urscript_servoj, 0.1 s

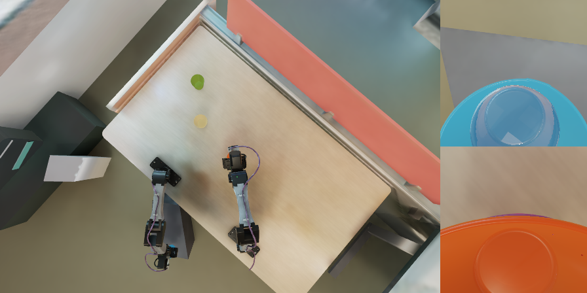R joints 49 121 97 -44 0 0, 325 62 80, 25 28 -93, 75 -66 1, 73. L joints -142 177 122 -9 0 0, -455 -51 -244, -35 -27 -90, -62 79 0, 70. Camera 280 123 1300, 4 3 -100, 66 -75 0
servoj([0.8560, 2.1102, 1.6902, -0.7653, 0.0062, -0.0031]) # right
rq_move(55) # right
servoj([-2.4731, 3.0831, 2.1315, -0.1601, 0.0036, 0.0018]) # left
rq_move(63) # left

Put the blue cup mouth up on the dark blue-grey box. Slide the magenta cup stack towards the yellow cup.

rq_move(65) # right
servoj([-2.4812, 3.1020, 2.1316, -0.1700, 0.0014, -0.0065]) # left
rq_move(70) # left
